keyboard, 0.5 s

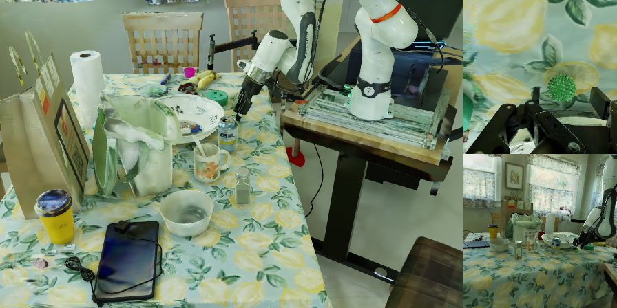R 25 786 1470, -41 91 -1, 5 1 -100, 64. Camera 830, 0 55 84, 100 -1 0

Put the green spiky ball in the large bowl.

> a4 f10 x1
